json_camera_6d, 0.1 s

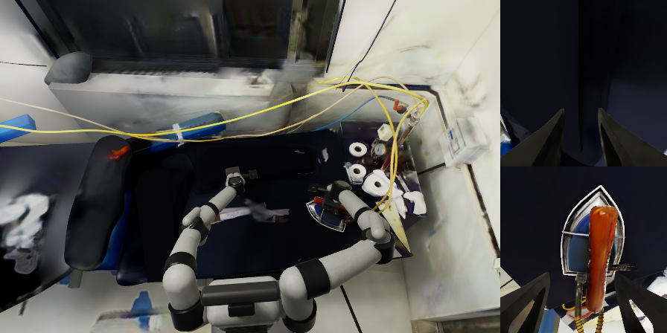R 351 164 1317, 1 50 86, 34 -81 47, 68. L -81 63 1485, -6 10 99, 19 98 -8, 35. Camera 1386, -2 -51 -86
{"right": {"position": [0.351, 0.164, 1.317], "rotation": [-0.939, -0.289, 0.185, 0.343, -0.814, 0.469], "gripper": 0.068}, "left": {"position": [-0.081, 0.063, 1.485], "rotation": [0.980, -0.179, 0.082, 0.186, 0.979, -0.083], "gripper": 0.035}}

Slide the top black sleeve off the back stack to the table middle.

{"right": {"position": [0.372, 0.155, 1.326], "rotation": [-0.930, -0.305, 0.204, 0.366, -0.806, 0.465], "gripper": 0.070}, "left": {"position": [-0.082, 0.062, 1.486], "rotation": [0.981, -0.177, 0.078, 0.183, 0.980, -0.076], "gripper": 0.035}}
